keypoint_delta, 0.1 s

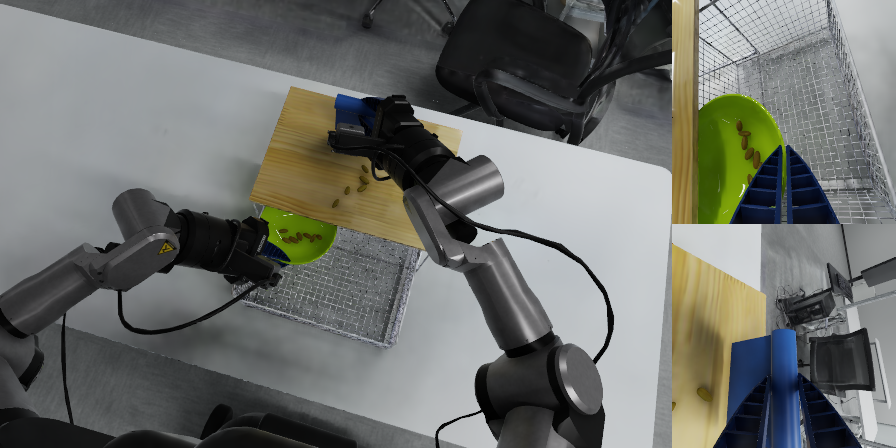R 55 764 451, -37 53 76, 17 -77 61, 26. L -101 893 210, 64 77 1, -39 33 -86, 3. Camera 1054, 0 95 30, 100 0 0

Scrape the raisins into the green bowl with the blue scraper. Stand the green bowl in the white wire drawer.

R502499503505479518496519486 L500500500502498504499501496
